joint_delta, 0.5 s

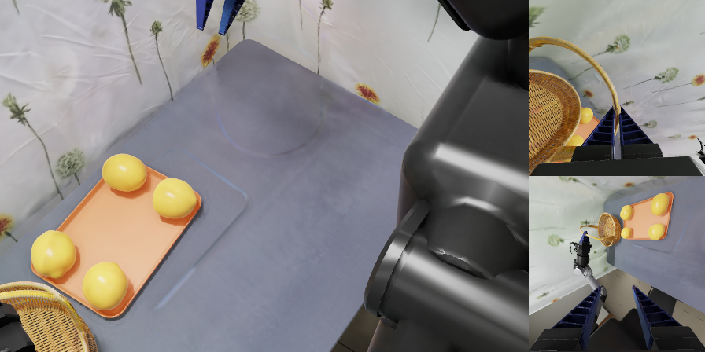R joints -94 -48 43 -69 -120 89 -42, 415 7 451, -7 70 -71, -1 -72 -70, 59. L joints -2 37 32 -94 90 44 72, 494 449 282, 96 -18 -20, 12 -37 92, 9. Camera 42 450 968, 29 -45 -84, -84 -55 0

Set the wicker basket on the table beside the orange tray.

R500500500500500500500501 L495489498517510500528491
